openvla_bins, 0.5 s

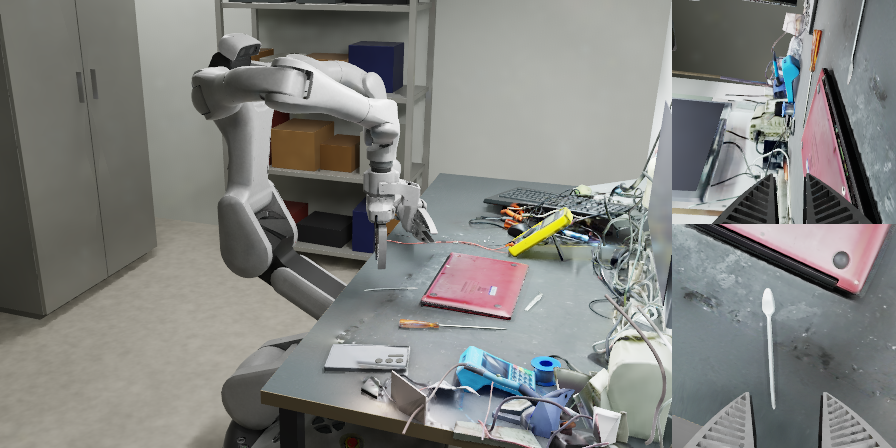R 114 90 1836, 1 94 34, 4 34 -94, 52. L 269 33 2010, 30 43 -85, -15 90 40, 21. Base. Camera 810, 0 -94 -34

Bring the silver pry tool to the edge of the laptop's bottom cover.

128 128 128 128 128 128 111 128 128 128 128 128 128 47 128 131 134
